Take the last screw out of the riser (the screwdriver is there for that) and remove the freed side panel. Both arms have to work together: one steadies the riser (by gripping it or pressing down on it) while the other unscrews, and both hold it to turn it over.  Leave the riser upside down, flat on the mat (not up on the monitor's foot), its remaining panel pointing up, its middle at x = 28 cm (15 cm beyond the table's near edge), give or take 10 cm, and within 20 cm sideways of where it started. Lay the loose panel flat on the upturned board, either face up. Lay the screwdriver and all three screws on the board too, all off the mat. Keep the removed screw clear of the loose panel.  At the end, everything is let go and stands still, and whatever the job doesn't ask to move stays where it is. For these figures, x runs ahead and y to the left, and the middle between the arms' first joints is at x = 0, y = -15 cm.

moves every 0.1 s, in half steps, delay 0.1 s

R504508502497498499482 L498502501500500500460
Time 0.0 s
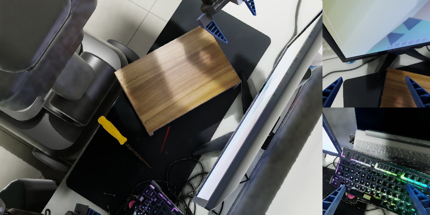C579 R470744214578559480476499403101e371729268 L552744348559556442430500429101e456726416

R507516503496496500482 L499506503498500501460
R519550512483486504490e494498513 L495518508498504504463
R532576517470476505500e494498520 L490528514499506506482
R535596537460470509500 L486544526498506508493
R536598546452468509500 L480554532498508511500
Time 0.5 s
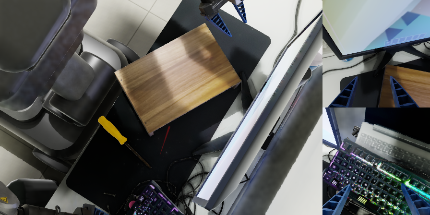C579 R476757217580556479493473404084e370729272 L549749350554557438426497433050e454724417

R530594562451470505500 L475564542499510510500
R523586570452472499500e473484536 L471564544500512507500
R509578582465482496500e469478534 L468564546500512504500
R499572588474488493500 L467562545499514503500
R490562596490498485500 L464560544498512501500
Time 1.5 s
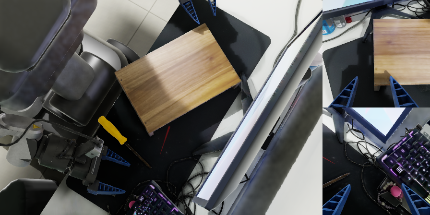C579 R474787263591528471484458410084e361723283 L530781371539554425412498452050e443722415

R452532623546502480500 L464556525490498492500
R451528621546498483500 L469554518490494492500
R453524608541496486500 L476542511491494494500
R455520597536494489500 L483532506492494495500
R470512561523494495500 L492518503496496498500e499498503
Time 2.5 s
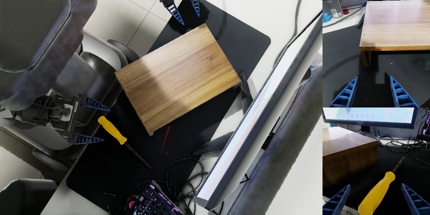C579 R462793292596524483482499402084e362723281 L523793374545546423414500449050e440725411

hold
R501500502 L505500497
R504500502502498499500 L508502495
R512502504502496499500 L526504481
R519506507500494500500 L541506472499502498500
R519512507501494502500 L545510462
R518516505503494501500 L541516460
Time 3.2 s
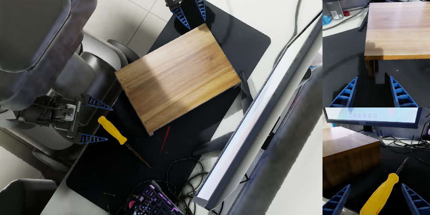C579 R465794293596524486486500401084e363725281 L530794369545545423414500450050e445727410

R511520502 L533520458e531510497
R506524501 L525522458e528510496
R502522503 L519522462
R501518502 L518518465
R501510502 L513512475
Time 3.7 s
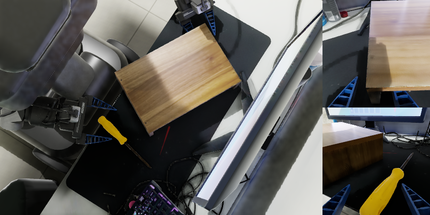C579 R466800294596524488487501401084e367728280 L537799360545545423413501450050e451730408

R503506501 L508508486
R503502501 L502504496
L501502497
hold
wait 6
R496500493500502500460 L500500500500500500460
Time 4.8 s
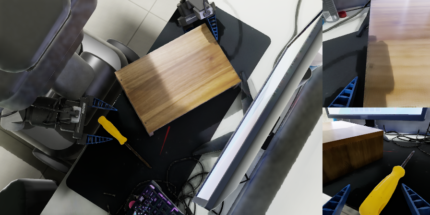C579 R466801294596524488487501401084e368728281 L538800358545545423413500450050e453731407

R493500485500506500460 L500500500500500500460
R480500458498516501460 L500500500500500500464
R470502434498526501460 L500500500500500500483
R467502426500528500461 L500500500500500500487
R467502429500528500474 L500500500500500500487
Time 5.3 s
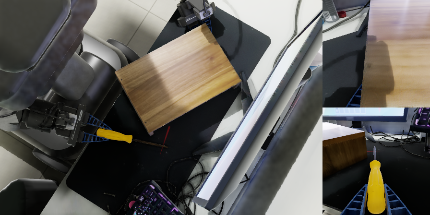C579 R462800282593524473472501404027e366727282 L538800358545545423413500450013e453731407

R477496453498518501474 L500500500500500500487
R488492477501508502474 Le503492512
R495474492 Le504492514
R494460494
R495468496
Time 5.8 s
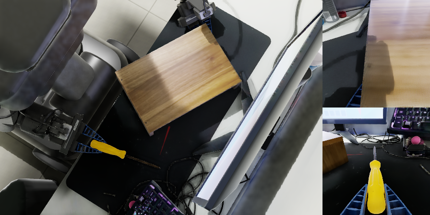C579 R459795276591524466465501406027e363724284 L538800358545545423414500450013e453731408

R495482496
R496492498
R496498498
R496500498
R498500497
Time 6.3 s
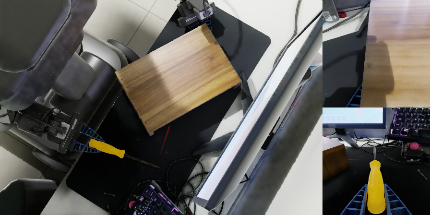C579 R459793276591524466464501407027e360722284 L538800358545545423413500450013e453730408

R498500497
R498500497
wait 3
R502500496502498499490 L498500501
R505498497503494498490
R522492486511480498490 L495500503500496500490
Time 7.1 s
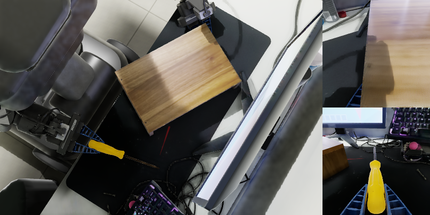C579 R459793275591524467466502406027e360721278 L538800358545545423413500450013e452730408

R535488480519470500490 L490500504500492500490
R549478469520462502490 L486500504500488500490
R557472466519456504490 L483500506500484500490
R565462464514454510490 L481500507500484500490
R570456468511454517490 L481500507500484500490e462488500
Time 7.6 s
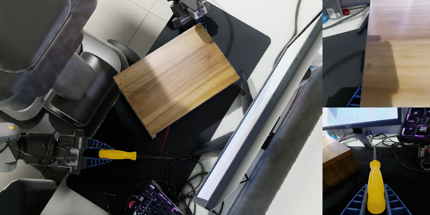C579 R470789270594534506498521402027e362715252 L534800359552545428419500442013e444729407

R572444471501458521490 L481500507500484500490e464484504
R572440476491458523490 L480502506500484500490
R570434484489462524490 L482502505500486500490
R570430487482466523490 L484500505500488500490
R561424495483474522490 L489500502500492500490e486488509
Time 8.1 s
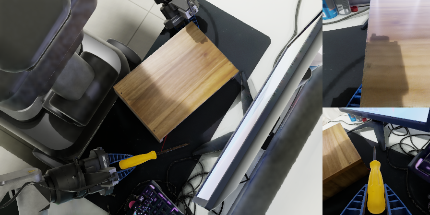C579 R485777265575557534528520406027e377706227 L529800361561545435426500432013e436727406

R555424501486480523490 L496500500e496488517
R551424506491484523490
R548424508493486523490
R539426509494490525490
R537424510494492525490 Le505492516
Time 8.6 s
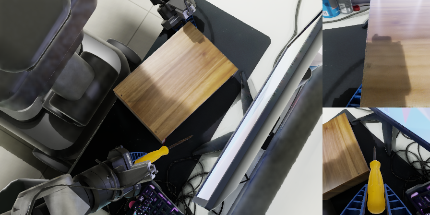C579 R494759266549578538534523409027e400702218 L528800361562545436428500431013e435725407

R532426513493494526490 Le507490519
R529426515492494524490
R523428518490494525490
R522430519488494526490e616432500
R518434524484492527490e618418510
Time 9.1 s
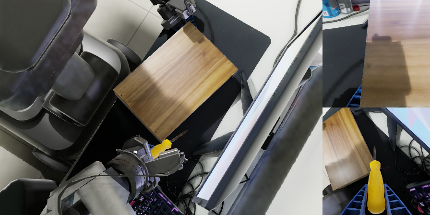C579 R498744270526590535532526409027e425692217 L528800361562545436428501431013e436724409

R514438522478492528490
R510446534474488530490 Le507492515
R506452536470486531490e610350558 Le508492516
R502468532462484529490
R503478531458482527490
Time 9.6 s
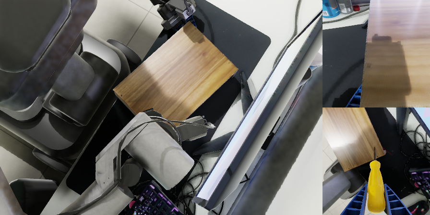C579 R497732280492599510537512408027e454665231 L528800361562545436428501431013e436723411

R497492533461482525490
R497498525464482518490
R498502515477488512490
R503500508487494506490
R501500502494498502490e503480524
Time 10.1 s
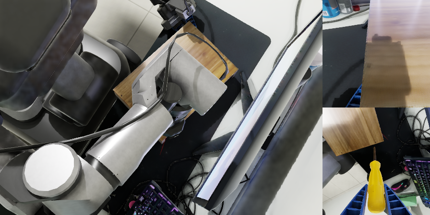C579 R496732285479597488546499411027e466650250 L528800361562545436428501431013e436723411

Re500484512
hold
hold
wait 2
R503504501
R506508501
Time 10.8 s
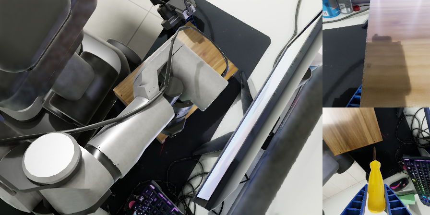C579 R496732285479597487546498411027e467648252 L528800361562545436428501431013e436723411

R507508503
R507510503e501486516
R506510501e499482517
R507506496
R507506500
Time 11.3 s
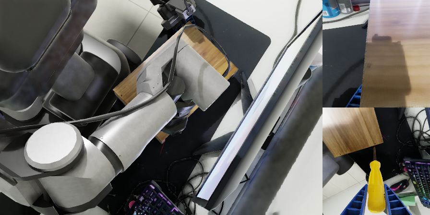C579 R497734286479597487546498411027e467647255 L528800361562545436428501431013e436723411

R506506501
R506506501
R506508501
R506508501
R506510501
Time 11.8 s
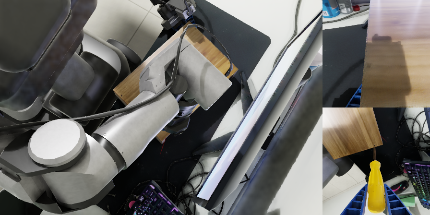C579 R499735286479597487546498411027e468647256 L528800361562545436428501431013e436723411

R504508502
hold
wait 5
R499502498
R498502497
R496504498
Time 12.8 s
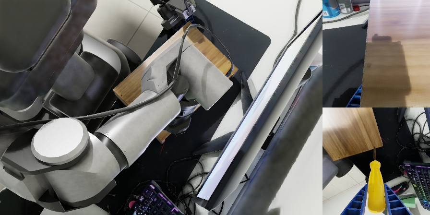C579 R499737287479597487546498411027e469648256 L528800361562545436428501431013e436723411

R499504498
R499504498
R498504497
R496504498
R498504497
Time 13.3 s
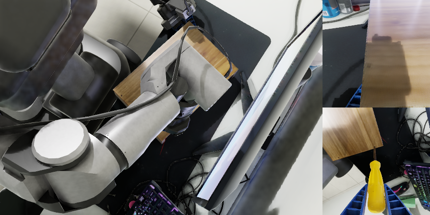C579 R498738286479597487546498411027e469649256 L528800361562545436428501431013e436723411

R499504498
R499504498
R497504499
R496504498
R500500500
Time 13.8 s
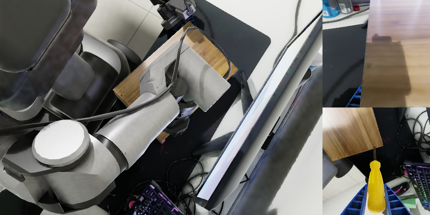C579 R498739286479597487546498411027e469649256 L528800361562545436428501431013e436723411

hold
hold
hold
hold
R500500500500492500490
R498502501500484500490
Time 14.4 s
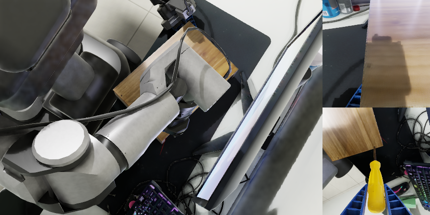C579 R498738286479597487548498412027e469649256 L528800361562545436428501431013e436723411

R498500501500480500490
R498500501500480500490
R497500502500482500490
R497500502500482500490
R498502501500480500490
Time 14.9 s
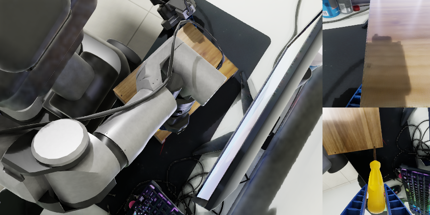C579 R498738286482597484562498422027e469648256 L528800361562545436428501431013e436723411

R498504501500480500490
R498502501500480500490
R497500502500480500490
R497500502500482500490
R498500501500482500490
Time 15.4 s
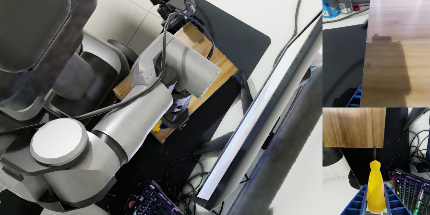C579 R498738286485597480575498434027e468648256 L528800361562545436428501431013e436723411

R498500501500490500490e499488506
R498498501e498490504
hold
R500502500
R500500500
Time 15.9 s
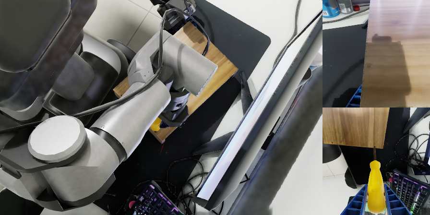C579 R498738286486597480578498437027e468647257 L528800361562545436428501431013e436723411

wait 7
R500498500
R500496500500502500490
R500492500502518499490
R499490498502530499490
R501490497501538497490
R500492496501544497490
R502494496501530497490
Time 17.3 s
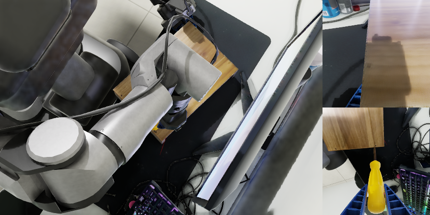C579 R497737286482597485558498419027e468646256 L528800361562545436428501431013e436723411

R504498495501516497490
R502498499502508499490
hold
hold
hold
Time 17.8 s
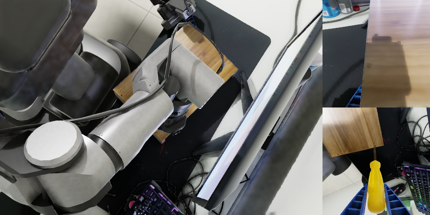C579 R497737286482597487553498415027e467646255 L528800361562545436428501431013e436723411

R503502498
R503504498
R502506496
R501504497
hold
hold
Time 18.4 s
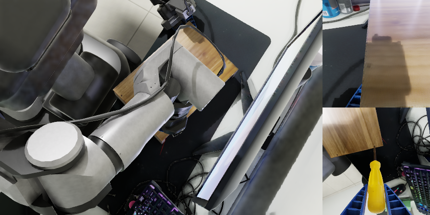C579 R498737286482597487552498415027e467646255 L528800361562545436428501431013e436723411

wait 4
R500502500
R500504500
R500504500
R498504501
R498504501
R500504500
R501504502
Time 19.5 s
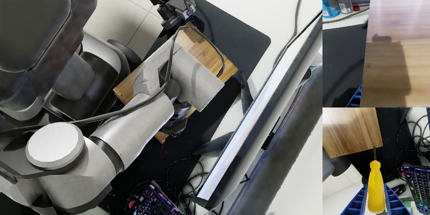C579 R497738285482597487552498415027e467647255 L528800361562545436428501431013e436723411

R501506502
R500500500
hold
hold
hold
hold
R500498500
R499498503
R500498504
R500498504
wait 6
R500500500500492500490
R500502500500484500490
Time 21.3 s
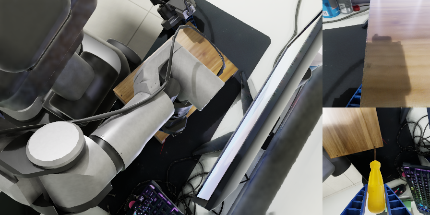C579 R498738286482597487554498416027e467647255 L528800361562545436428501431013e436723411

R500506500500480500490
R498508501500480500490
R498508501500482500490
R498506501500482500490
R497504499500480500490
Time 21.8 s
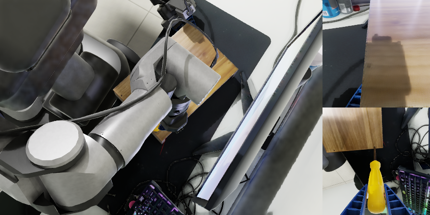C579 R498738286485597483567498426027e467646255 L528800361562545436428501431013e436723411

R497502499500480500490
R497500499501480502490
R497500499501480502490
R500502500500482500490
R500504500500482500490
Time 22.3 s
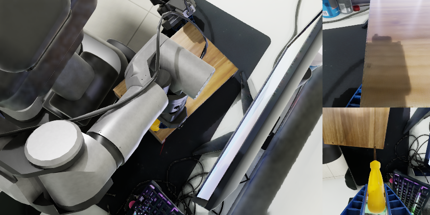C579 R498739286488597481581498441027e467646255 L528800361562545436428501431013e436723411

R500504500500482500490
R500504500500482500490
R499504498500488500490
R499502498
hold
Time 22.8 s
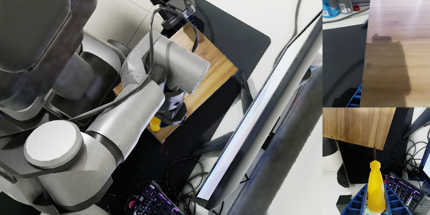C579 R498739286490597479586498449027e467646255 L528800361562545436428501431013e436723411

hold
R500500500
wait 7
R500500500500492500490
R500500500500484500490
R500500500500482500490
R500500500500482500490
R498500501500482500490
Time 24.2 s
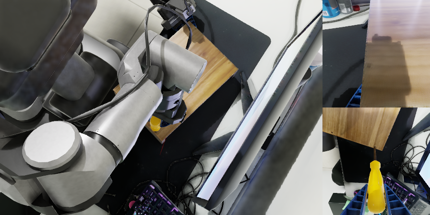C579 R498739286493597478593498462027e467645255 L528800361562545436428501431013e436723411

R498500501500482500490
R498498501500482500490
R498498501500482500490
R500500500500482500490
R500500500500480500490
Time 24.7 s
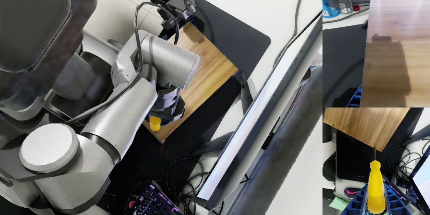C579 R498739286497597478597498477027e466645254 L528800361562545436428501431013e436723411

R498500501500480500490
R498500501500482500490
R498500501500482500490
R500500500500482500490
R500500500500482500490
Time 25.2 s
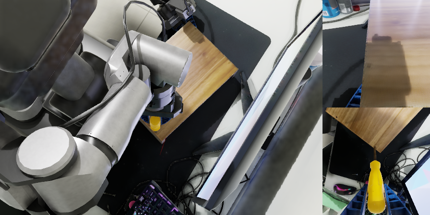C579 R498739286501597477600498495027e466644253 L528800361562545436428501431013e436723411

R498500501500482500490
R498500501500490500490
hold
hold
hold
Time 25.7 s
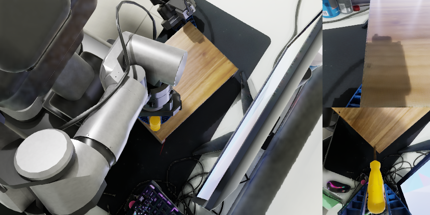C579 R498739286503597477600498503027e465644252 L528800361562545436428501431013e436723411

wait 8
R500500500500492500490
R502500499500484500490
R502502499500482500490
R500502500500482500490
R500502500500482500490
R502502499500482500490
